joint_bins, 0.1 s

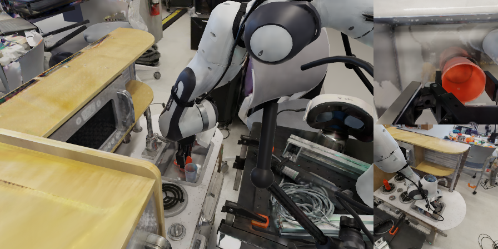R joints 3 68 -15 -96 41 159 -43, 571 -159 -31, -2 0 -100, -1 100 0, 57. Camera 315 546 698, 27 -76 -59, -94 -34 0

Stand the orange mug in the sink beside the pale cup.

128 128 128 128 128 128 128 206
